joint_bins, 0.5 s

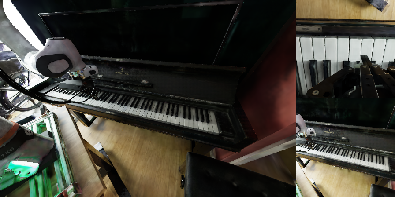R joints 45 8 -18 -164 8 173 -12, 317 146 47, 2 0 -100, -52 86 -1, 0. Camera 277 -432 473, 46 54 -71, 73 -68 -5

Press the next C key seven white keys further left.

147 136 144 130 135 133 157 1
